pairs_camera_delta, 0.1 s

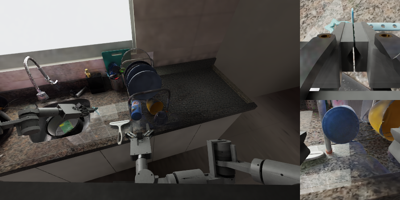R -59 144 730, -11 -49 86, 99 -8 8, 74. L -401 70 891, 43 3 90, 73 58 -37, 1. Base. Camera 786, 1 -66 -75

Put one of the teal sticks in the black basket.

R: position x=+0 y=+0 z=+0 rotation rx=+0.0 ry=+0.1 rz=+0.0 | L: position x=-47 y=+7 z=+3 rotation rx=-3.1 ry=-1.8 rz=-1.5 grip=-1 | base forward=+0 left=+0 turn_left=+0.0
